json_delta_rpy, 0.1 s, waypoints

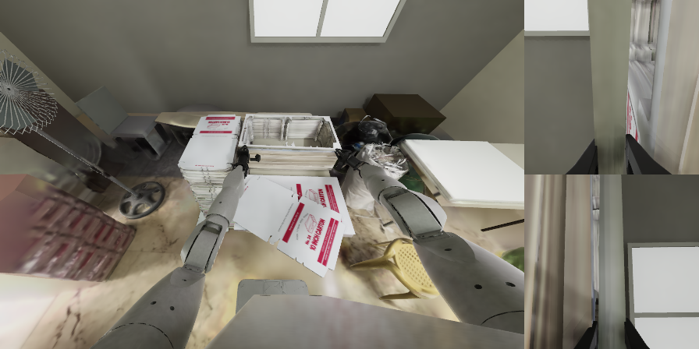R 827 -394 208, 82 58 -1, 1 0 100, 17. L 862 180 207, 100 -6 0, 0 0 -100, 17. Base. Camera 160 61 856, 60 1 -80, 1 -100 -1

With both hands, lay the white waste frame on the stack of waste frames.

{"right": {"position": {"x": -0.2, "y": -0.6, "z": -0.9}, "rotation": {"roll": 0.2, "pitch": 2.7, "yaw": -0.1}, "grip": 0.32}, "left": {"position": {"x": 0.0, "y": -2.0, "z": -2.0}, "rotation": {"roll": 0.2, "pitch": 2.1, "yaw": -0.2}, "grip": 0.32}, "base": {"forward": 0.0, "left": -0.4, "turn_left": 0.0}}
